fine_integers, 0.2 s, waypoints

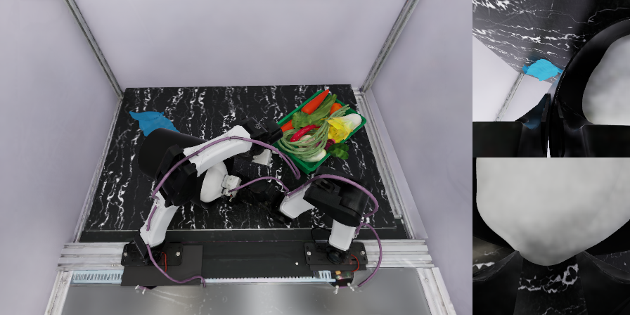R 225 58 54, 47 83 -30, 87 -36 35, 62. L 340 53 138, 45 31 -84, -89 24 -39, 7. Camera -183 8 936, 52 1 -86, 0 -100 -2
22464,5821,5383,-17014,-14775,-15579,6169,34021,5302,13843,-16418,19667,-770,719

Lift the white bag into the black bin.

23176,6685,7477,-16718,-14023,-16523,6150,34162,4456,13653,-16663,19710,-1272,0
